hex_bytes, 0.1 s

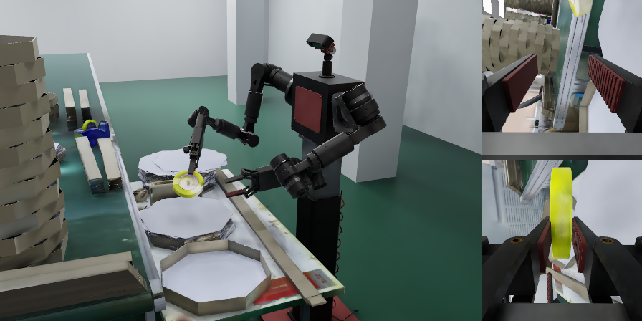R -203 676 1701, -9 50 -86, -7 86 51, 21. L -49 690 1579, -94 13 -32, 7 98 20, 57. Camera 921, 0 34 94, 100 0 0

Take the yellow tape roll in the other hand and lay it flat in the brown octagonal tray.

7487A192099784D86CE4F7FA8037F686C89487D52D
